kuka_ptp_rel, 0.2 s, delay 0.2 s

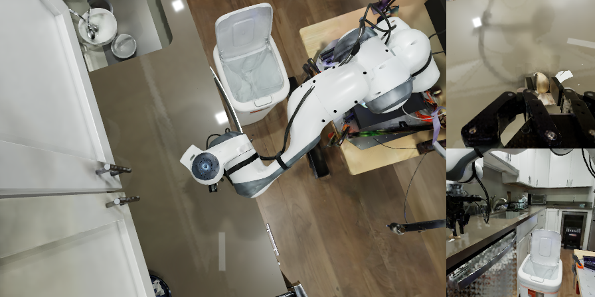R joints 15 34 -2 -84 2 118 21, 689 164 29, -2 0 -100, 15 99 0, 30. Camera 668 222 1149, -4 -11 -99, -95 30 0

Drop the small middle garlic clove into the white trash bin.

PTP_REL {A1 0.01, A2 0.23, A3 0.02, A4 0.11, A5 0.00, A6 0.12, A7 0.02}
GRIP(29.6)
